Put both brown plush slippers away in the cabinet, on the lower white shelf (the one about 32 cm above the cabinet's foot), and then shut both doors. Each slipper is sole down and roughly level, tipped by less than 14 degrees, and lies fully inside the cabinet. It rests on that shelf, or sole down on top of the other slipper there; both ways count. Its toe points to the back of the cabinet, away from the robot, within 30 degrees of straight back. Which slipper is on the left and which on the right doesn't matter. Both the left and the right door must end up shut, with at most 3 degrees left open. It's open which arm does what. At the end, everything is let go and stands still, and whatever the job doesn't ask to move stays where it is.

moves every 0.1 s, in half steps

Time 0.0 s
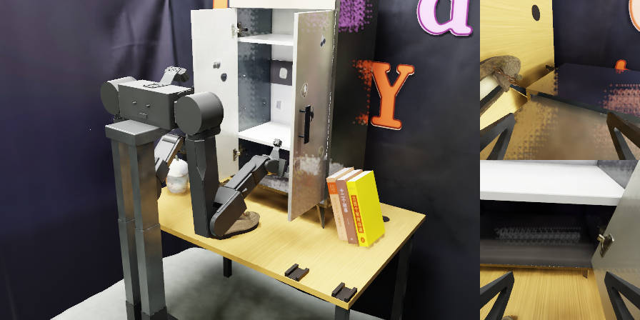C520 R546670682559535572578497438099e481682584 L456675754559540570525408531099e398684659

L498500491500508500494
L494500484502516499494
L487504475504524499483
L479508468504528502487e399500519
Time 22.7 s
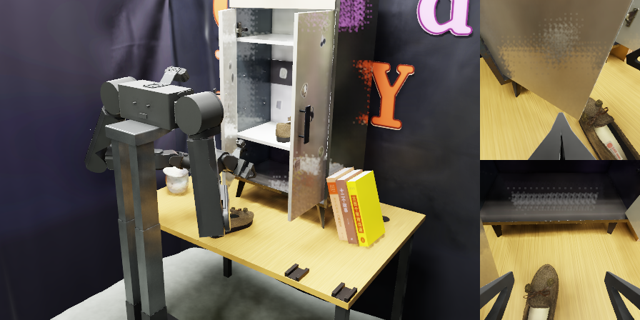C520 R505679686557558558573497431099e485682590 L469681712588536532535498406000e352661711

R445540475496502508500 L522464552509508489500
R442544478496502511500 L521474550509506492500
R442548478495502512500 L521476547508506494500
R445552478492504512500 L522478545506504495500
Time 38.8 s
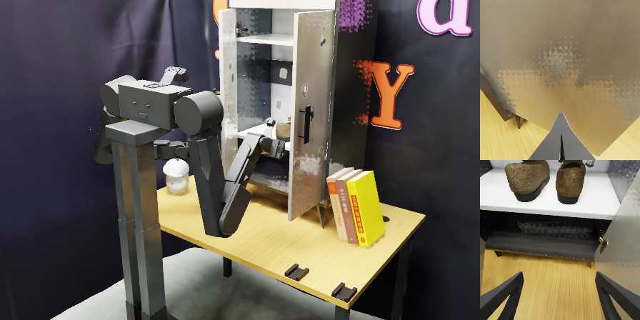C520 R533650672547545576584502447078e488680581 L477673724594526523524500403000e355654720

R470516455
R480508454500498497486
R477504451503496495486
R471522431499496496493
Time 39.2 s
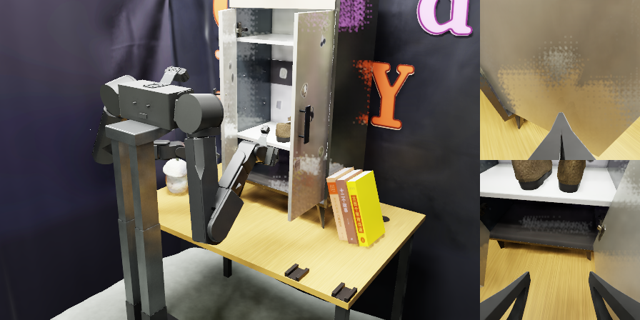C520 R529653664546544577585501448064e481677568 L477673724594526523524500403000e355654720

R479518453
R493512451500496497482
R499508446506492495482
R503530422499494496492
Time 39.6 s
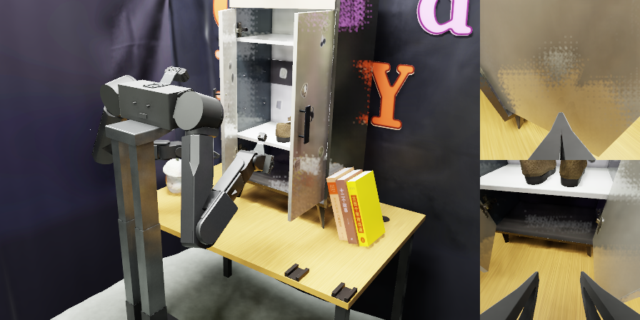C520 R525656651542539582588502453045e474668548 L477673724594526523524500403000e355654720

R502526446
R523526452496496498484
R536520452503488497483e511448444
R548538429495490497491e513432432
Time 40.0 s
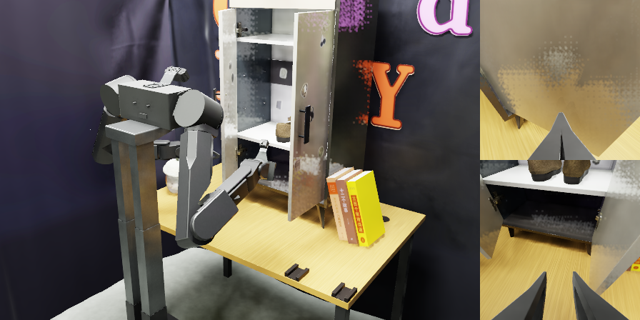C520 R527659642536536586592501461028e473657535 L477673724594526523524500403000e355654720

R540534448
R543528458497496500485
R550518463504488499485
R572532445497490497492
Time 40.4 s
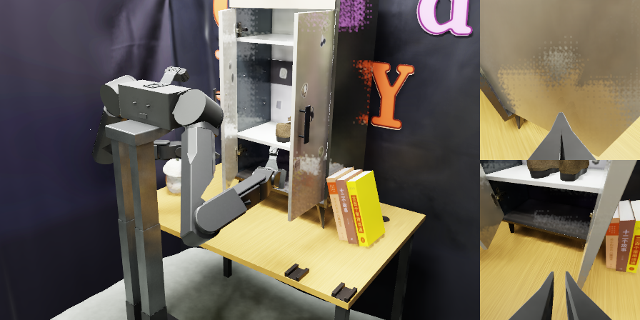C520 R535662634529534589595501469012e478648527 L477673724594526523524500403000e355654720

R553528458496496498500
R555528469497494503488
R559524477503484500488
R587530469500486497500
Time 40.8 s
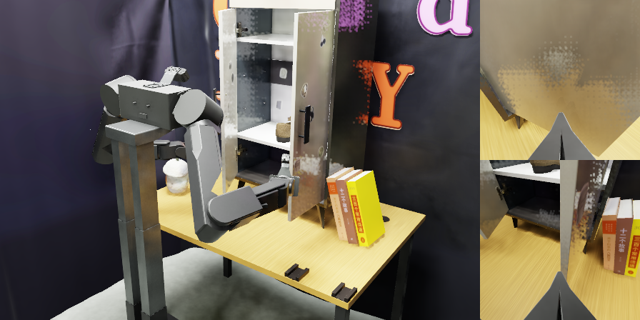C520 R544666628519533593598501479000e488642525 L477673724594526523524500403000e355654720

R569522476500494500500
R564520501500492500500
R559520524504482499500
R578524534504480499500
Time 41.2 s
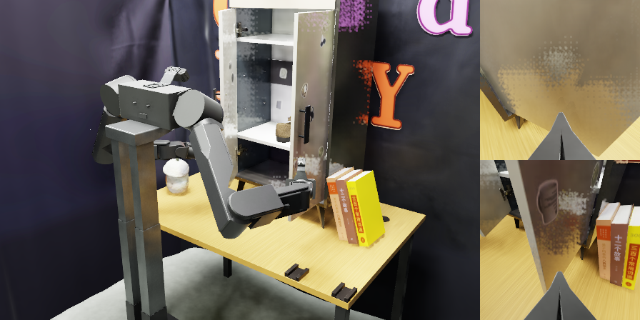C520 R555667630509528596600500490000e501640528 L477673724594526523524500403000e355654720

R555526516500490500500
R542530525498492501500
R528532547500484503500
R543520561500484500500
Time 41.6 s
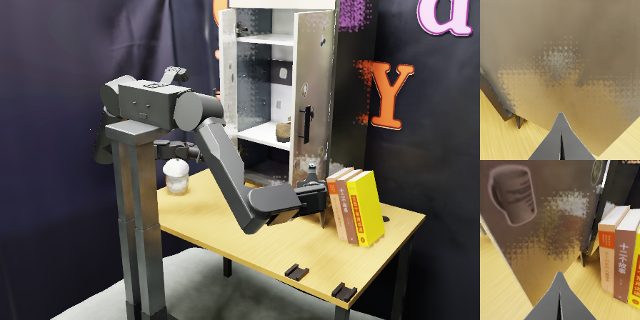C520 R562671637499526597600501501000e514641537 L477673724594526523524500403000e355654720

R534512560500488497500
R514520561498492501500
R490518550500494503500
R477514538
